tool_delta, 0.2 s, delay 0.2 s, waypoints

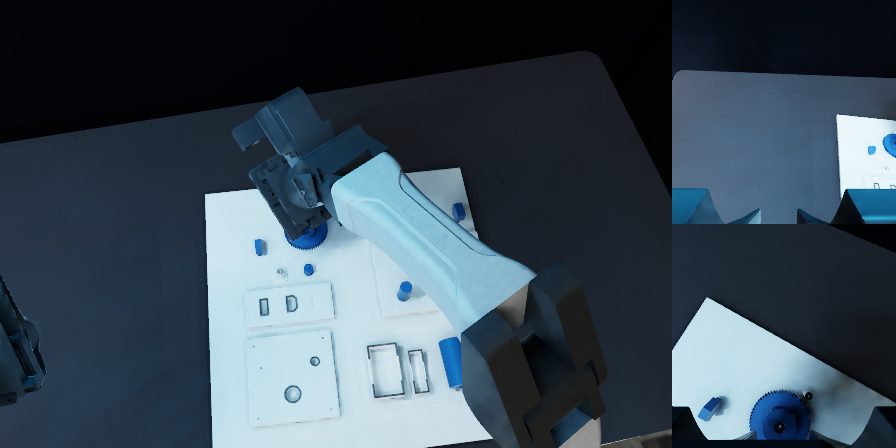R -35 717 341, -27 89 37, 81 0 59, 45. L -287 518 126, -19 63 75, 97 1 23, 31. Camera 769, 0 91 42, 100 0 0

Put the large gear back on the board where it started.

R497498511500499501499 L499500500500500500501
